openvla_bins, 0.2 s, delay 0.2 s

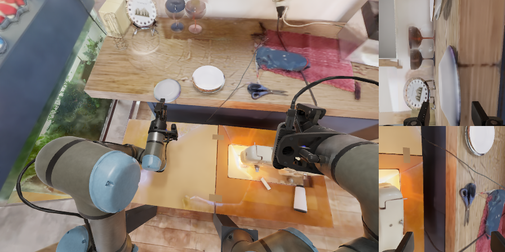R 265 10 422, 11 -23 97, 6 -97 -24, 87. L -127 -110 765, 10 -87 48, 4 49 87, 51. Camera 843, -5 -37 -93

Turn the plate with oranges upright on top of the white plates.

128 128 128 128 128 128 255 128 124 130 128 128 128 7
